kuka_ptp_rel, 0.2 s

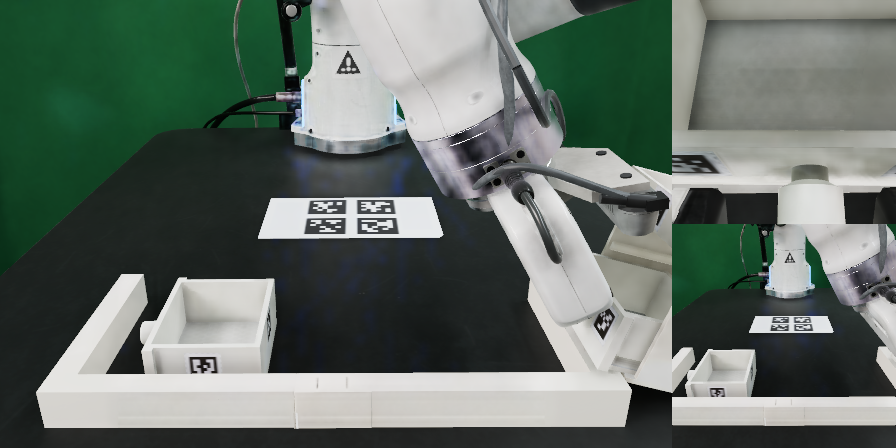R joints 6 39 2 -109 49 142 103, 604 136 69, 0 49 -87, 100 -3 -2, 39. Camera 1018 -33 296, -92 1 -39, 2 100 -2

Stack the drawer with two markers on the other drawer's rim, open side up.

PTP_REL {A1 0.02, A2 0.06, A3 -0.04, A4 0.12, A5 -0.35, A6 -0.14, A7 0.03}
GRIP(39.7)
